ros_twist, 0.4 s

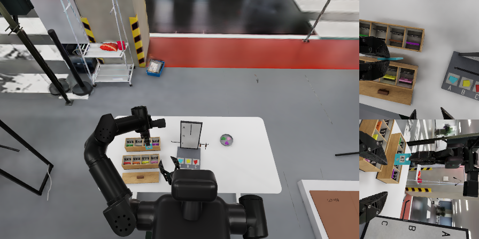R 381 139 159, 90 41 -17, 41 -91 1, 60. L 473 261 173, -6 -2 -100, -97 -25 6, 5. Camera -123 37 1324, 57 2 -82, 4 -100 0

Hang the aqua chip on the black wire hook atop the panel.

right_twist: {linear: {x: 0.000, y: 0.000, z: 0.000}, angular: {x: 0.00, y: 0.00, z: 0.00}}
right_gripper: {position: 0.061}
left_twist: {linear: {x: -0.054, y: -0.102, z: 0.015}, angular: {x: 0.02, y: -0.06, z: 0.18}}
left_gripper: {position: 0.000}
